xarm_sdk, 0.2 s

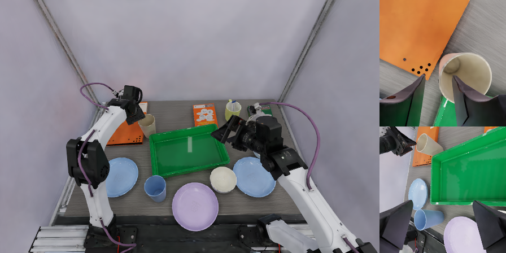R 287 -137 299, 75 54 -39, 17 -72 -67, 87. L 498 257 157, 60 23 -77, 50 -86 12, 34. Camera -126 -23 882, 62 1 -78, 0 -100 -2
right.set_servo_cartesian([287.2, -136.7, 298.6, -119.8, -39.0, -34.3])
right.set_gripper_position(850)
left.set_servo_cartesian([497.8, 256.6, 156.6, 170.8, -38.9, 35.8])
left.set_gripper_position(336)

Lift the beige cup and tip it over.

right.set_servo_cartesian([287.3, -136.7, 298.7, -119.8, -39.1, -34.3])
left.set_servo_cartesian([496.3, 252.6, 122.7, 174.3, -35.9, 33.7])
left.set_gripper_position(333)
